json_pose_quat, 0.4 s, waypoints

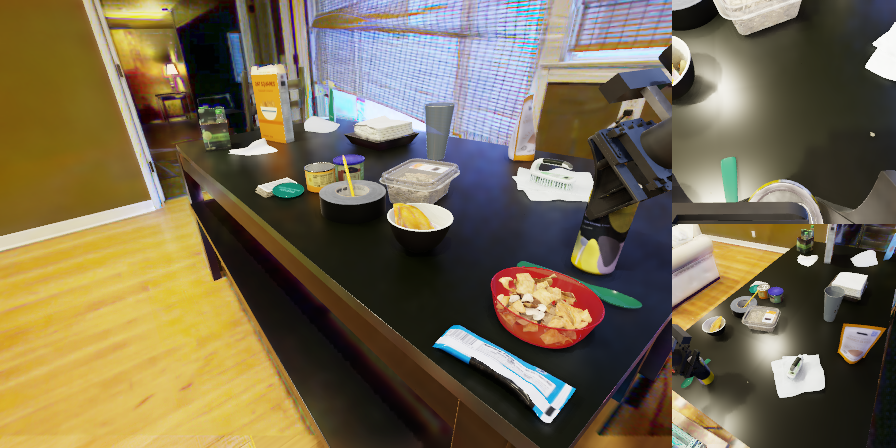R 262 -62 102, 68 -16 -72, -23 -97 0, 52. Camera 157 510 324, 72 -53 -45, -61 -79 -6
{"arm": {"position": [0.262, -0.062, 0.102], "rotation": [0.042, 0.920, -0.108, 0.375], "gripper": 0.052}}

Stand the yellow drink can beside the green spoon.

{"arm": {"position": [0.264, -0.063, 0.104], "rotation": [0.042, 0.916, -0.109, 0.385], "gripper": 0.041}}
